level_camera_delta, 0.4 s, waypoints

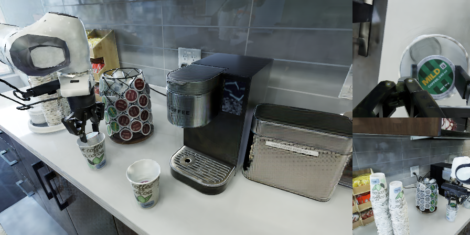R -285 346 526, -6 100 2, 44 0 90, 47. Camera 474, -1 48 88, 100 2 0

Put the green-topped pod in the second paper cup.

R498509500501501502460
